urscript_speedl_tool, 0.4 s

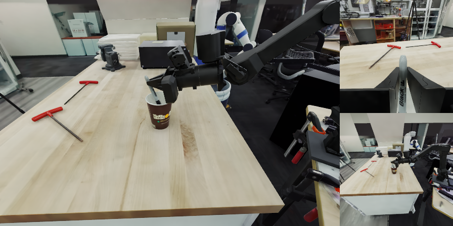R -58 178 428, -96 20 18, 18 0 98, 8. Camera 334, -1 56 83, 100 1 0

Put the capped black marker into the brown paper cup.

speedl(in_tool([-0.015, 0.000, 0.000, 0.00, 0.00, 0.00]), a=5)
rq_move(255)
